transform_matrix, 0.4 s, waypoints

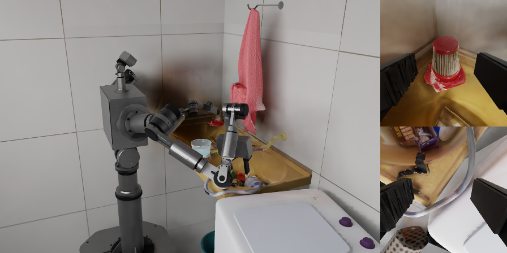R 350 -452 115, 25 3 -97, 57 -81 12, 72. L 611 367 109, 73 53 -43, 59 -81 0, 72. Camera -333 -1597 795, 35 87 -34, 93 -37 0
right matrix: 0.780 0.575 0.247 0.350 0.587 -0.809 0.031 -0.452 0.218 0.121 -0.968 0.115; gripper: 0.072
left matrix: 0.352 0.587 0.729 0.611 0.252 -0.810 0.530 0.367 0.901 -0.003 -0.433 0.109; gripper: 0.072

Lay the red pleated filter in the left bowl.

right matrix: 0.780 0.575 0.248 0.350 0.587 -0.809 0.032 -0.452 0.219 0.121 -0.968 0.115
left matrix: 0.352 0.588 0.728 0.659 0.257 -0.809 0.529 0.402 0.900 0.001 -0.436 0.092
